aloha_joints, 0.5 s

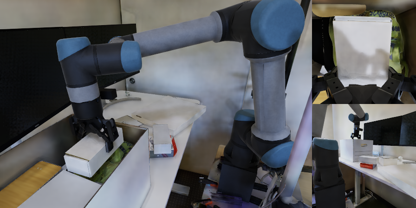R joints -145 -72 84 -97 -87 119, 401 460 244, -9 -1 -100, -99 -10 9, 76. Camera 47 796 588, 40 -82 -41, -90 -44 0
[-2.530, -1.265, 1.470, -1.699, -1.522, 2.083, 0.89]

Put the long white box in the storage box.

[-2.531, -1.248, 1.533, -1.779, -1.522, 2.087, 1.00]
